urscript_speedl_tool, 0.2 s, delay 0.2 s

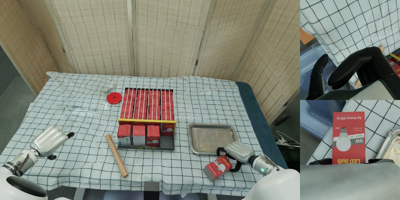R 360 781 316, -37 91 -20, -48 0 88, 71, tips -14 82 131, -25 144 140, -30 84 91, -39 83 66, -55 82 58. L -341 659 329, 7 98 21, 50 -22 84, 88, tips 2 72 139, 14 150 148, 20 81 84, 34 84 73, 49 86 63. Camera 827, 1 75 66, 100 -2 0

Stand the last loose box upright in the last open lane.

speedl(in_tool([0.000, 0.000, 0.000, 0.00, 0.00, 0.00]), a=5) # right
rq_move(131) # right
set_thumb([0.002, 0.007, -0.006]) # right
set_index([-0.001, -0.009, -0.001]) # right
set_middle([0.000, 0.000, 0.000]) # right
set_ring([0.000, 0.000, 0.000]) # right
set_little([0.000, 0.000, 0.000]) # right
speedl(in_tool([0.000, 0.000, 0.000, 0.00, 0.00, 0.00]), a=5) # left
rq_move(15) # left
set_thumb([0.000, 0.000, 0.000]) # left
set_index([0.000, 0.000, 0.000]) # left
set_middle([0.000, 0.000, 0.000]) # left
set_ring([0.000, 0.000, 0.000]) # left
set_little([0.000, 0.000, 0.000]) # left
